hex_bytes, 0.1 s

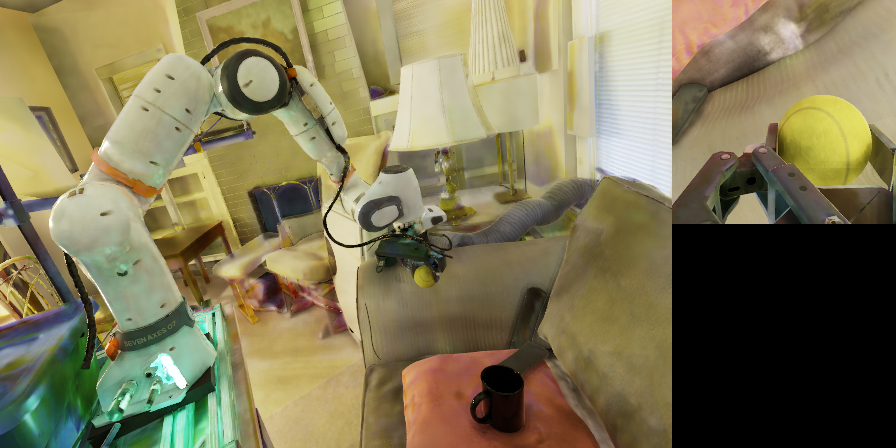R 137 514 834, 10 99 14, -78 -1 63, 65. Camera 801, -8 33 94, 97 24 0

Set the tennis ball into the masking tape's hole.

76186E7D980C7FC868B88
